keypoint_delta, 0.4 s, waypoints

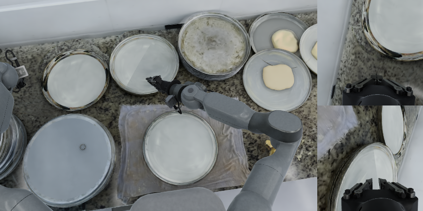R -50 1180 535, -61 61 51, -49 -79 36, 17. L -611 1121 523, -19 88 43, 35 47 -81, 0. Camera 1284, 0 95 33, 100 0 0

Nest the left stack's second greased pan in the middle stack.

R314524434475481500477468497 L500500500500500500500500500
